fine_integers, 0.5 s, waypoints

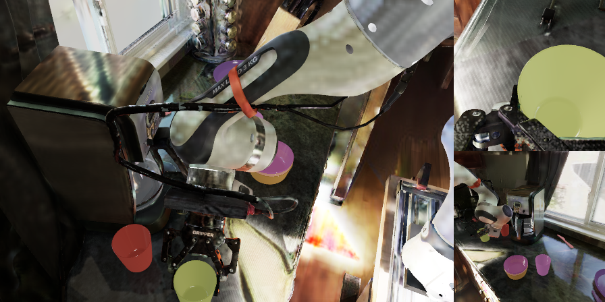R 439 331 70, -19 75 -63, 96 27 3, 73. Camera 279 547 684, 29 -65 -70, -91 -41 0
43944,33083,7027,-14117,-18823,-7040,7335

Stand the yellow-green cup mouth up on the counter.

44192,32932,5923,-14344,-18713,-6735,3318
